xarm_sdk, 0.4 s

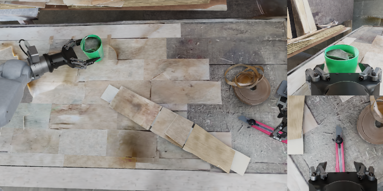R 331 -360 62, 0 0 -100, 87 -49 0, 73. L 641 267 41, 48 -82 -30, -86 -50 0, 89. Camera 157 -2 857, 33 8 -94, 3 -100 -8
right.set_servo_cartesian([331.4, -360.0, 61.7, -179.9, 0.0, 60.9])
right.set_gripper_position(687)
left.set_servo_cartesian([640.9, 267.4, 40.6, -179.6, -72.2, -60.2])
left.set_gripper_position(844)

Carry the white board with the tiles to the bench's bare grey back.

right.set_servo_cartesian([330.7, -359.3, 61.6, -179.9, -0.1, 60.9])
right.set_gripper_position(694)
left.set_servo_cartesian([637.2, 272.8, 42.6, -179.8, -72.1, -60.0])
left.set_gripper_position(848)
